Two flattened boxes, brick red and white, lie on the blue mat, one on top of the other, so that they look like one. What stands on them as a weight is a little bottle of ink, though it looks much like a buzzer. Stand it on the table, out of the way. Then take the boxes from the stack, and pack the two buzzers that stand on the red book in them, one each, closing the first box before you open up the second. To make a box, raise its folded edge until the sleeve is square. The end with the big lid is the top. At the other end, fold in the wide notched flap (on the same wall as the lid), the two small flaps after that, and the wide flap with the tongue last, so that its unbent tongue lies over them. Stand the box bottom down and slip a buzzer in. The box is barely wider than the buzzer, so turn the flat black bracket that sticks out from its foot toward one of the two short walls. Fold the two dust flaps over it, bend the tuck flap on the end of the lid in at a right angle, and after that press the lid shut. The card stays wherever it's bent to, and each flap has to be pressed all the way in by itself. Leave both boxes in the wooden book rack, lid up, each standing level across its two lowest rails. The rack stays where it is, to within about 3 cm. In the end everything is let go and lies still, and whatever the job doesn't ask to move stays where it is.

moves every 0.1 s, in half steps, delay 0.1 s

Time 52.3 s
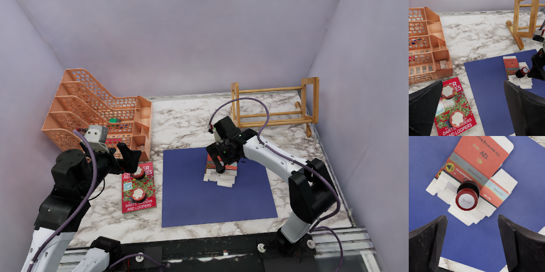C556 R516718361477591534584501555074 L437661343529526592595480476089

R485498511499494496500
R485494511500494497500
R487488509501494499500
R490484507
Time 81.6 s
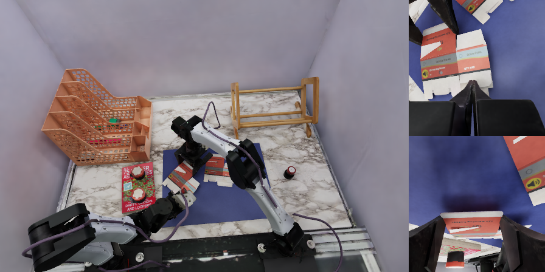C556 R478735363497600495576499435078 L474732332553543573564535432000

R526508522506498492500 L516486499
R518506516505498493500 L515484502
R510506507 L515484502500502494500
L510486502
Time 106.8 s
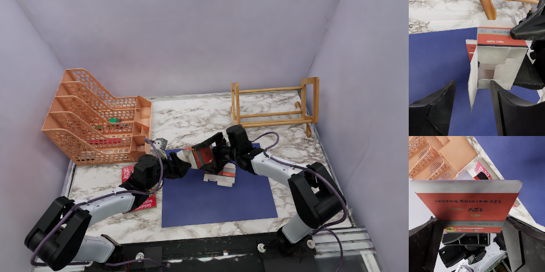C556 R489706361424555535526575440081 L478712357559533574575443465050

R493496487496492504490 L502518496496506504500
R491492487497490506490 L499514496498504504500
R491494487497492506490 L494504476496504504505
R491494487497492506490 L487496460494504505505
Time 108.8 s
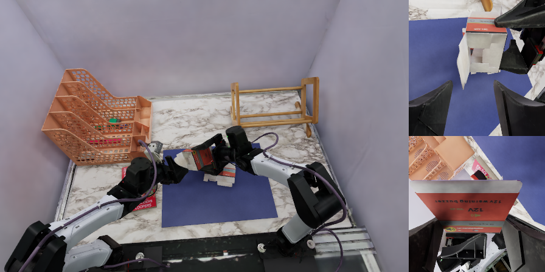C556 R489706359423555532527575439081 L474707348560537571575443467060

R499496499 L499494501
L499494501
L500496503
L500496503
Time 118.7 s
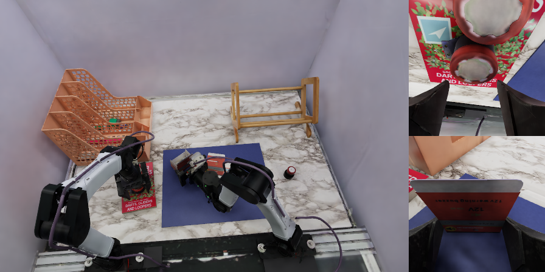C556 R473731366435506576576501565081 L431729332499600504594499535070

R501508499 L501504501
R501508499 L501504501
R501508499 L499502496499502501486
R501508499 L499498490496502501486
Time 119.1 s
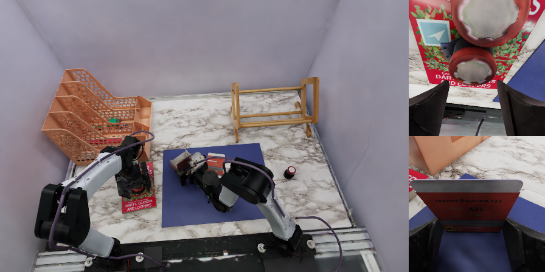C556 R473731366435506576576501565081 L431729333499600505594499535068

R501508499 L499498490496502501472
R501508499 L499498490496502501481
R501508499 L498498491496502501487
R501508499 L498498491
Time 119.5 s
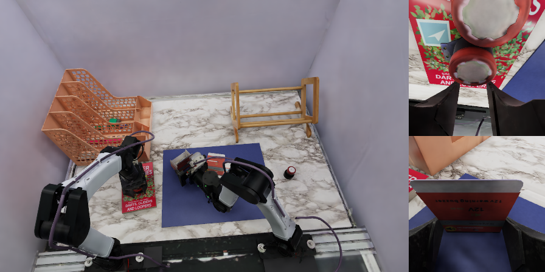C556 R474731366435506576576501565081 L431729333499600505594499535039

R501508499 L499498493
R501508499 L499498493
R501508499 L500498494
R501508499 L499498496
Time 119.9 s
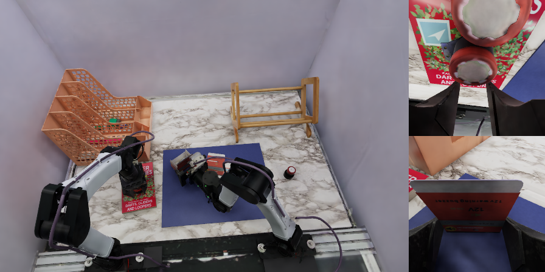C556 R474731366435506576576501565081 L431729332499600505594499534038

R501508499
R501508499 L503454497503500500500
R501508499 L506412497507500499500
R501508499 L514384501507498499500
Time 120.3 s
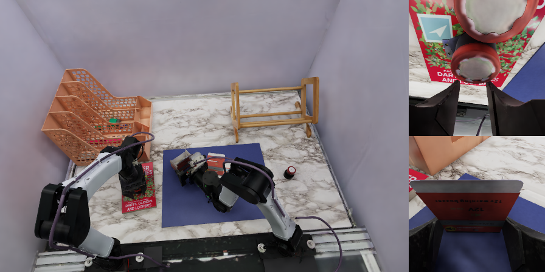C556 R474731366435506576576501565081 L430728331499600502594501534038

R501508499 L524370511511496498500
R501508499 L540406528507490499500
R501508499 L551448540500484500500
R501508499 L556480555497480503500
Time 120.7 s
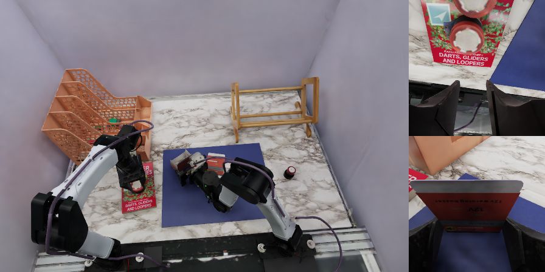C556 R474731366435506576576501565081 L434712334500600506594498534038

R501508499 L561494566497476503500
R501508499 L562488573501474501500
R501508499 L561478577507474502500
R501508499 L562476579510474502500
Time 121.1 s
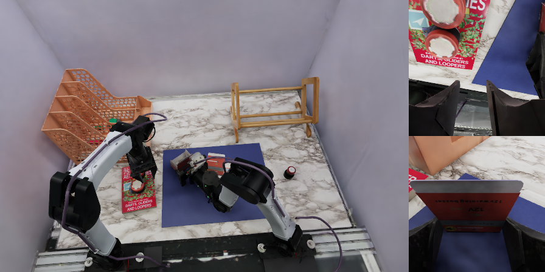C556 R474731366435506576576501565081 L443713343499600502592501540038

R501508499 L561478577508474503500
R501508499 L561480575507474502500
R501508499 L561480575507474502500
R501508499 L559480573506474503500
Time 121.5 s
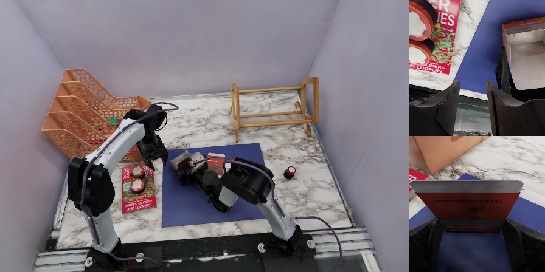C556 R474731366435506576576501565081 L453711355498600504588500548038

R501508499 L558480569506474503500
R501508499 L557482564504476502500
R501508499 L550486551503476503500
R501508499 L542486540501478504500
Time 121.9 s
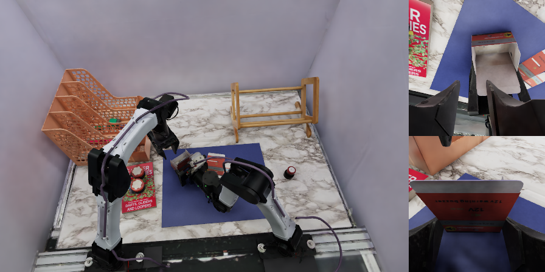C556 R474731366435506576576501565081 L462710367498600505583498556038

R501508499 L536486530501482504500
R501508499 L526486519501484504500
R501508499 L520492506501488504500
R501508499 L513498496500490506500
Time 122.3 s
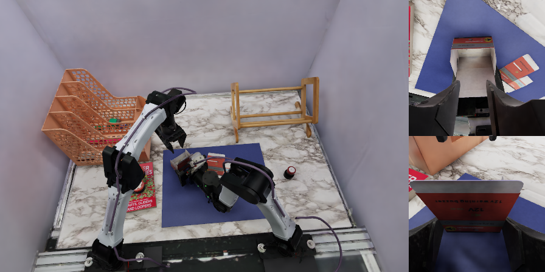C556 R474731366435506576576501565081 L468710373498600505580498561038

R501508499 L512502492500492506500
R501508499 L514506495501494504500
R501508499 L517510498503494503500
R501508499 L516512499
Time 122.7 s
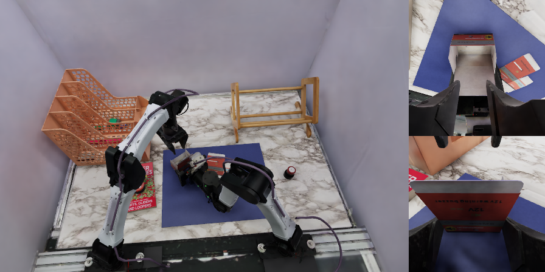C556 R474731366435506576576501565081 L469711371497600503579501562038

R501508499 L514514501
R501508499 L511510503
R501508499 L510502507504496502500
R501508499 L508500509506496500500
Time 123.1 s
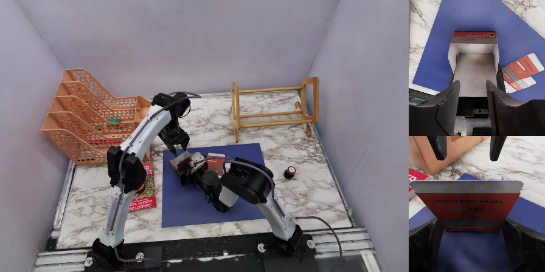C556 R474731366435506576576501565081 L470712369495600501578503562038

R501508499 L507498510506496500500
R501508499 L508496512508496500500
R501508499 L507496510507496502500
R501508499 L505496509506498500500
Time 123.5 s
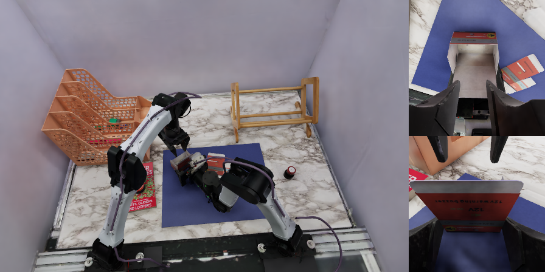C556 R474731366435506576576501565081 L470713370495600501578503563038

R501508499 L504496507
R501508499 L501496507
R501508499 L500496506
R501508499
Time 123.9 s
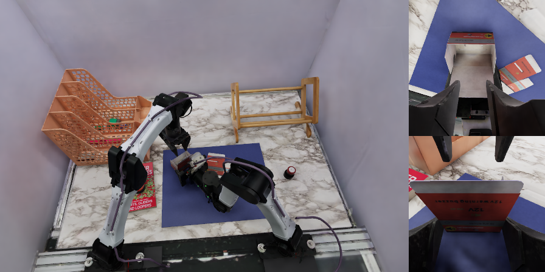C556 R474731366435506576576501565081 L471712370495600503577502563038

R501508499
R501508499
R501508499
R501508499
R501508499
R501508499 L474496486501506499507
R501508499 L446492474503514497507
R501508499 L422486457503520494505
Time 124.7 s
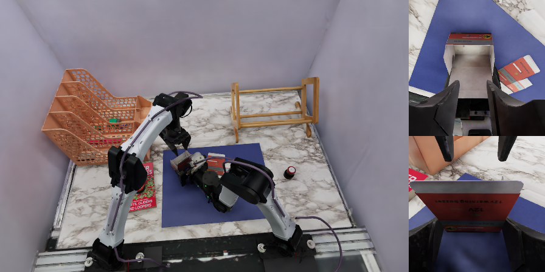C556 R474731366435506576576501565081 L471714370494600503578503563042

R501508499 L436464472509518492500
R501508499 L440456476513520488507
R501508499 L446470468510526488507
R501508499 L441492448503528492506
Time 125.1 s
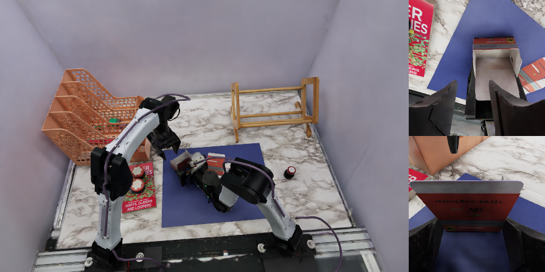C556 R474731366435506576576501565081 L460712365495600504582501558049

R501508499 L434496441500528492508
R501508499 L430492448505528490508
R501508499 L435490451506528492505
R501508499 L433492448506530492508
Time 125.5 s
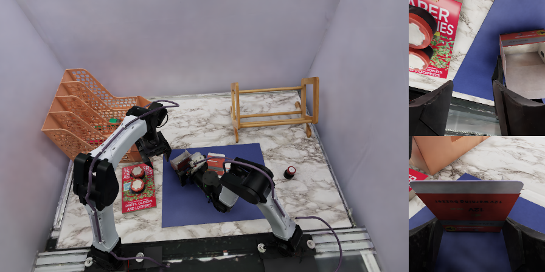C556 R474731366435506576576501565081 L450713357496600503587502549058

R501508499 L433494445505532493507
R501508499 L434498444503530492506
R501508499 L431500444502530493508
R501508499 L436504445505530493508
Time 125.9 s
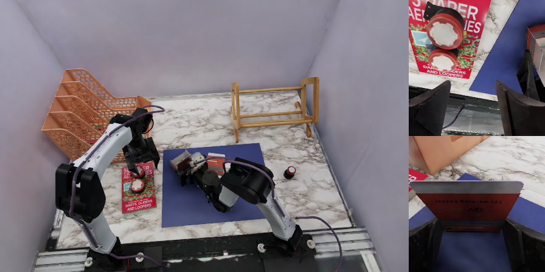C556 R474731366435506576576501565081 L439713350498600504592500539067

R501508499 L443506447503530494505
R501508499 L459504459503526494500
R501508499 L478514474502520496500
R501508499 L492526483500514494500
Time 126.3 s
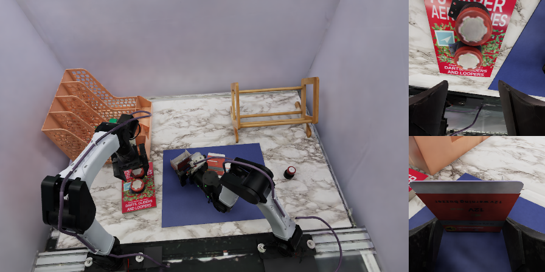C556 R474731366435506576576501565081 L430713344498600505595500530073

R501508499 L496536481499510496500
R501508499 L498534483497506497500
R501508499 L498528486
R501508499 L499526487
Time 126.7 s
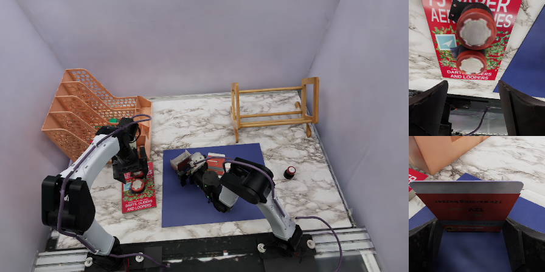C556 R474731366435506576576501565081 L429717343498600505596500527073

R501508499 L501528486
R501508499 L499530484496504498500
R501508499 L499526484496504498500
R501508499 L499522484496504498500
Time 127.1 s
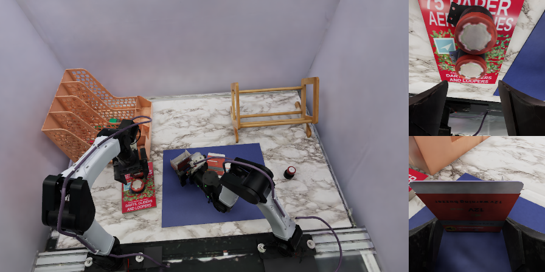C556 R474731366435506576576501565081 L429719343498600505596500527073

R501508499 L499520482496504498500
R501508499 L499518482494504497500
R501508499 L499518482493504498500
R501508499 L499516482494504497500
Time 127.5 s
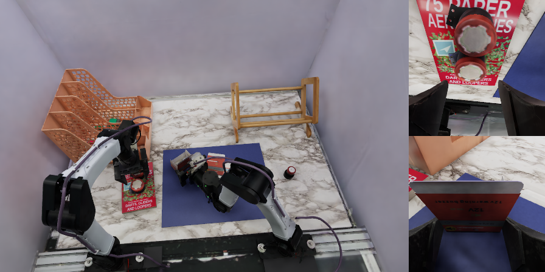C556 R474731366435506576576501565081 L429720343498600506596500527073

R501508499 L499516482494504497500
R501508499 L498512483494504497500
R501508499 L499504490
R501508499 L501500499
